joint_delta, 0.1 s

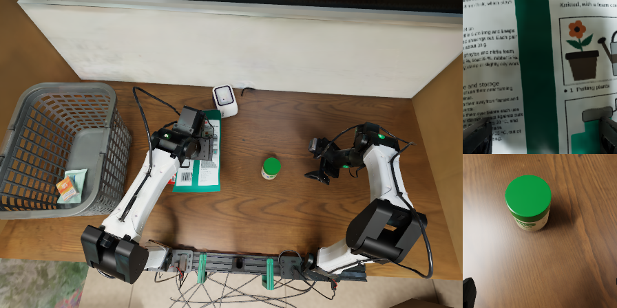R joints -16 102 81 -71 -41 -92, 335 -235 165, 16 62 -76, 97 -24 0, 97. L joints -17 88 81 -60 0 -17, 339 147 210, 37 -10 -92, -3 -100 9, 69. Camera 26 36 908, 40 0 -92, 6 -100 2

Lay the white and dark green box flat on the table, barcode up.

R500500500500500500499 L475498434568476474495
